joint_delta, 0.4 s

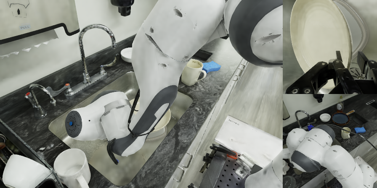R joints 27 37 -5 -115 -46 121 56, 516 59 -61, 0 -71 -70, -3 70 -71, 33. Camera 205 449 542, 44 -63 -64, -80 -60 5

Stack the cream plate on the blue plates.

R495502499494497521505467
